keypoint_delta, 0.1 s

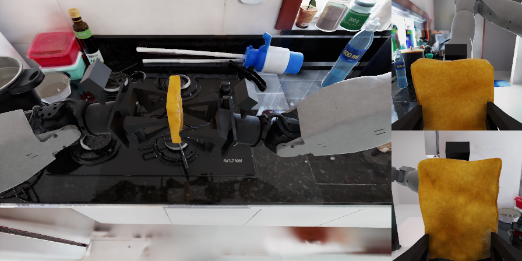R -25 284 227, -98 -21 0, 0 0 100, 60. L -44 255 227, 99 -16 0, 0 0 -100, 60. Base. Head 0 54. Camera 491, 0 81 59, 100 0 0

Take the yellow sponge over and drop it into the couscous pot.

R500500500501500534501500467 L500500500501500542501500459 B500500500
